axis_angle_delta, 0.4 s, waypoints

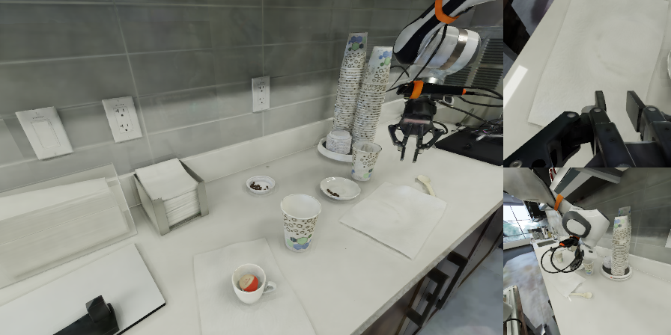R 413 -187 126, -22 53 -82, 95 32 -4, 26. Camera 231 544 447, 67 -56 -48, -66 -75 -3

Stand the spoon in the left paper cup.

position: -1.8 -14.4 -5.9; rotation: 0.66 0.19 0.73 18.4; gripper: 2.6
